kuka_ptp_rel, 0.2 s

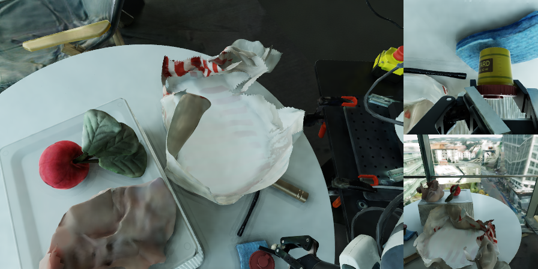R joints 42 23 8 -134 -85 138 143, 405 329 70, 62 -22 -75, 31 95 -2, 48. Camera 518 345 621, 4 -46 -89, -100 -9 0

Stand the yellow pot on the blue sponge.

PTP_REL {A1 -0.05, A2 0.63, A3 0.01, A4 0.27, A5 -0.41, A6 -0.07, A7 0.82}
GRIP(8.1)
